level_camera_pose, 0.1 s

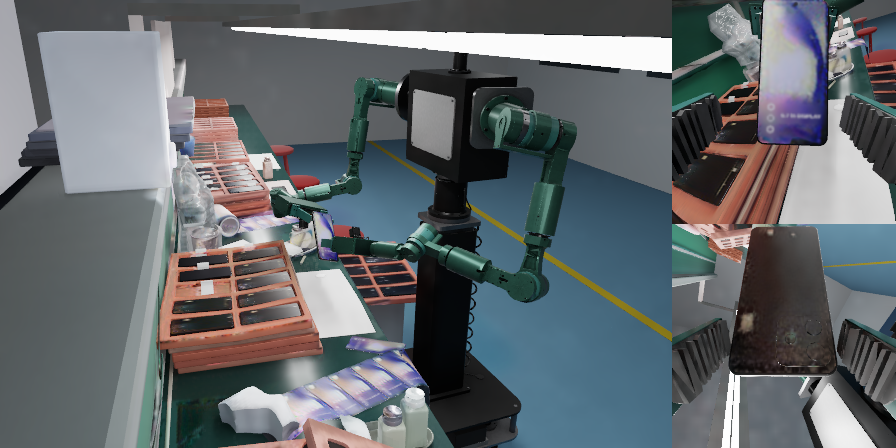R -52 567 1589, 53 4 -85, 79 35 51, 76. L 2 598 1465, -62 23 75, 78 33 54, 80. Camera 841, 0 34 94, 100 0 0
R487642647553504415579535551076 L500649616438523575578533554080

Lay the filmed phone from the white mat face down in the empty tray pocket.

R487642647553504415579535551060 L502645610435532569576525560080
